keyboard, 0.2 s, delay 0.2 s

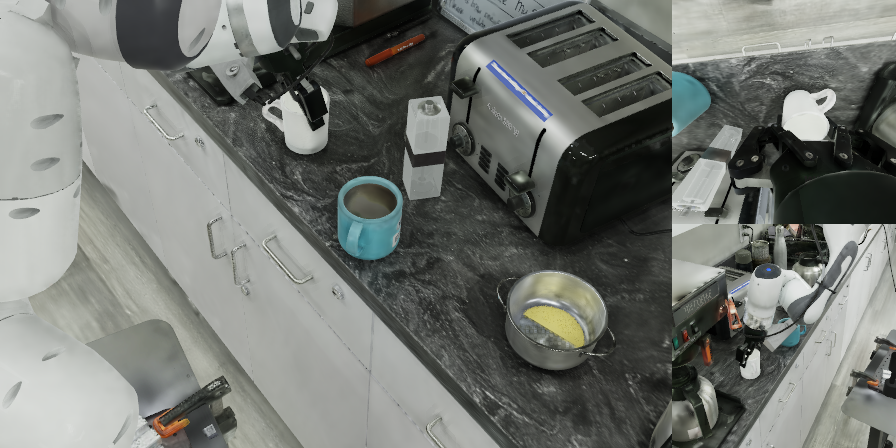R -46 827 969, 22 97 12, -49 0 87, 73. Camera 888, 0 74 67, 100 0 0

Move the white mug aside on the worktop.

> f1 s2 x35
